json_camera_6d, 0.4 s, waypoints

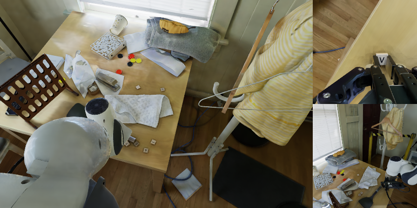R -177 180 889, 0 51 86, -30 -82 49, 17. Camera 868, 1 -52 -85
{"arm": {"position": [-0.177, 0.180, 0.889], "rotation": [-0.954, 0.258, -0.154, -0.301, -0.819, 0.489], "gripper": 0.017}}

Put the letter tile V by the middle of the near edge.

{"arm": {"position": [-0.181, 0.173, 0.871], "rotation": [-0.953, 0.254, -0.165, -0.303, -0.814, 0.495], "gripper": 0.000}}
